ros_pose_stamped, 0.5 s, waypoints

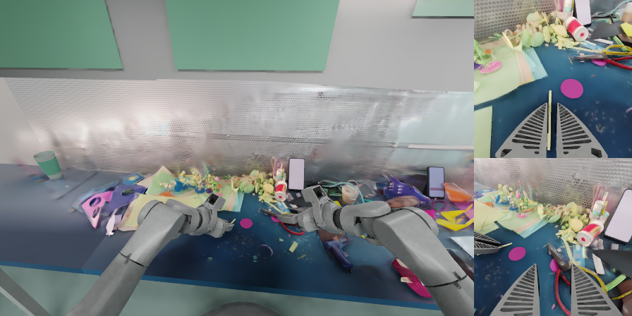R 412 -164 80, 67 38 -64, 50 -87 0, 58. L 418 58 12, 56 -39 -73, -57 -82 1, 14. Base. Camera -117 25 636, 87 0 -50, 0 -100 0
right_pose: {position: {x: 0.4117, y: -0.1640, z: 0.0799}, orientation: {x: -0.874, y: -0.234, z: -0.411, w: 0.110}}
right_gripper: {position: 0.0582}
left_pose: {position: {x: 0.4182, y: 0.0575, z: 0.0118}, orientation: {x: 0.889, y: -0.276, z: 0.348, w: 0.113}}
left_gripper: {position: 0.0144}
base: {forward: 0.0000, left: 0.0000, turn_left: 0.000}

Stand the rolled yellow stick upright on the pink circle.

right_pose: {position: {x: 0.4116, y: -0.1638, z: 0.0799}, orientation: {x: -0.874, y: -0.235, z: -0.410, w: 0.113}}
right_gripper: {position: 0.0595}
left_pose: {position: {x: 0.4204, y: 0.0609, z: 0.0104}, orientation: {x: 0.889, y: -0.276, z: 0.348, w: 0.112}}
left_gripper: {position: 0.0141}
base: {forward: -0.0003, left: 0.0005, turn_left: 0.000}
